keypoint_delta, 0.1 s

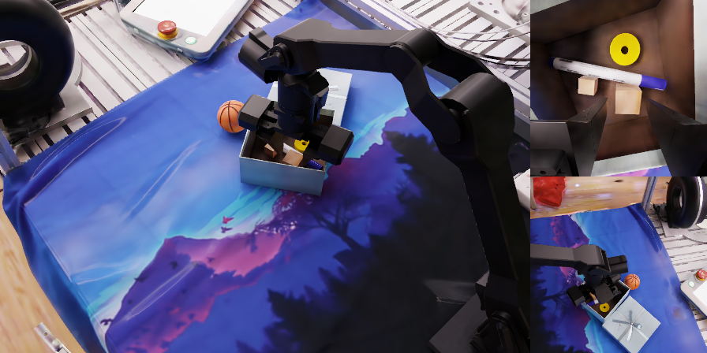R 58 669 551, 3 100 5, 88 0 -47, 45. Camera 711, 1 80 60, 100 -1 0

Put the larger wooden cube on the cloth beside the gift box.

R500504500504500497496500501
